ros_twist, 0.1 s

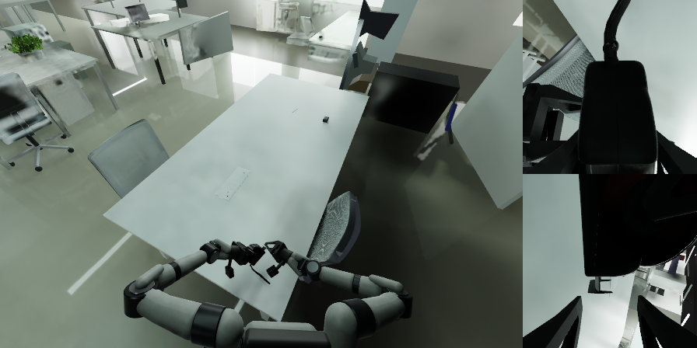R 405 28 171, 54 73 -42, 15 41 90, 45. L 369 107 175, 27 -72 -64, 65 63 -43, 42. Camera -58 60 1185, 68 2 -74, 4 -100 1

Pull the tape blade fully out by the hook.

right_twist: {linear: {x: 0.000, y: 0.000, z: 0.000}, angular: {x: 0.00, y: 0.00, z: 0.00}}
right_gripper: {position: 0.046}
left_twist: {linear: {x: 0.005, y: 0.001, z: 0.003}, angular: {x: 0.00, y: 0.00, z: 0.00}}
left_gripper: {position: 0.000}
